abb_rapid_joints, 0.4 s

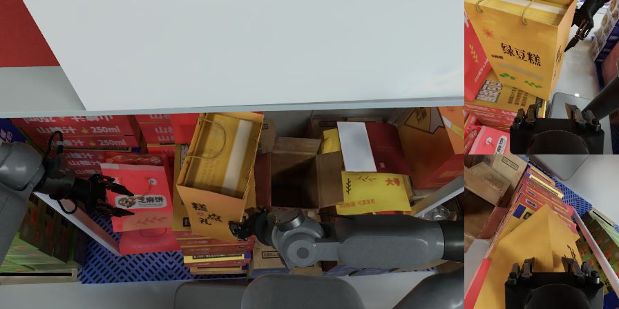R joints 62 49 -73 135 -18 24 -58, 339 33 63, 40 37 -84, -63 77 4, 53. L joints 56 40 -15 -103 -78 1 74, 337 304 136, 5 -65 -76, -97 -20 11, 52. Camera 33 57 1077, 43 0 -90, 4 -100 2
T_ROB_R: MoveAbsJ [61.8,48.6,-73.5,135.4,-17.7,23.8,-57.8], vmax, fine, tool0;
T_ROB_R: g_MoveTo 53.1;
T_ROB_L: MoveAbsJ [55.8,40.3,-14.5,-103.1,-78.2,1.5,73.9], vmax, fine, tool0;
T_ROB_L: g_MoveTo 52.3;

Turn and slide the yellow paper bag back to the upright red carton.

T_ROB_R: MoveAbsJ [61.8,43.6,-74.0,134.6,-22.7,30.3,-55.2], vmax, fine, tool0;
T_ROB_R: g_MoveTo 52.1;
T_ROB_L: g_MoveTo 52.2;
